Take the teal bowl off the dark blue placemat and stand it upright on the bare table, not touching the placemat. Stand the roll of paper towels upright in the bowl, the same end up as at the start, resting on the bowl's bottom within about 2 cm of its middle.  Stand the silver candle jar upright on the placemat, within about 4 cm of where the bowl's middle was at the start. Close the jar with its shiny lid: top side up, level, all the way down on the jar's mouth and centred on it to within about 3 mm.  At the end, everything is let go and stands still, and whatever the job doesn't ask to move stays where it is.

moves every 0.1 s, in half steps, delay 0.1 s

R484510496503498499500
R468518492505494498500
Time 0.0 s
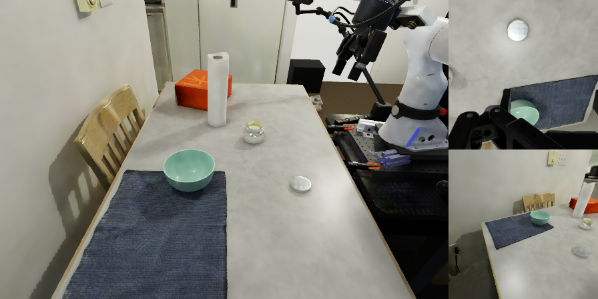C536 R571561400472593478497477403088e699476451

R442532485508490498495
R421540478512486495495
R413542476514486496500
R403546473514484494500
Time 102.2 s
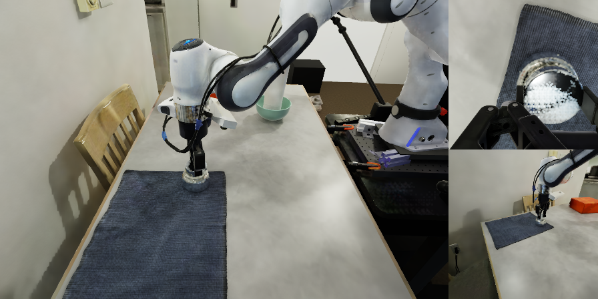C536 R480627396500600500527500404062e587519429

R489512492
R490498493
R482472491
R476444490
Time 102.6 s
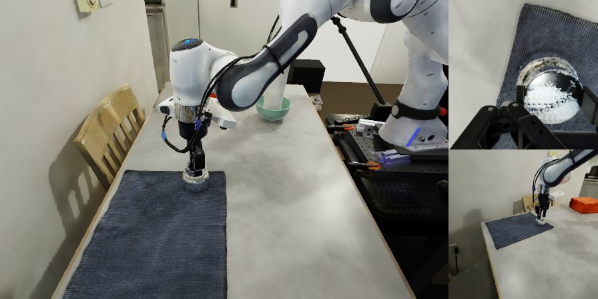C536 R480627396501600500527500404062e587519429

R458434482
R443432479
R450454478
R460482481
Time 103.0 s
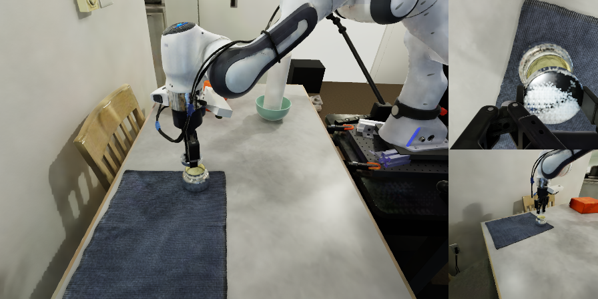C536 R477617395501600501527500404062e587520429

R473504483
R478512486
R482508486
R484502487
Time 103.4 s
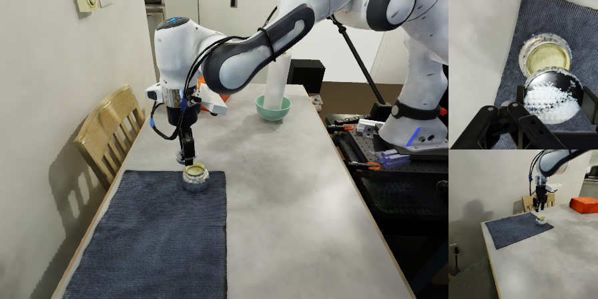C536 R474617394501600501527500404062e586523428

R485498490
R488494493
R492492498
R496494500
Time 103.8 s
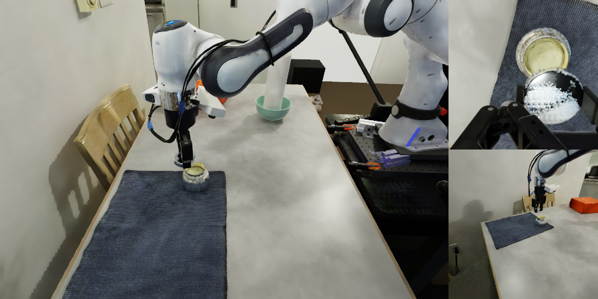C536 R473617393500600500528500404062e585526427

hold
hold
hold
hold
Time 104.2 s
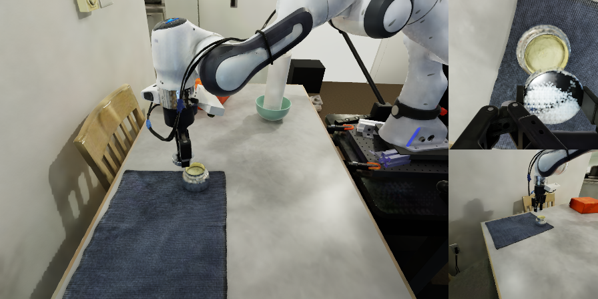C536 R472617393500600500528500404062e585526427

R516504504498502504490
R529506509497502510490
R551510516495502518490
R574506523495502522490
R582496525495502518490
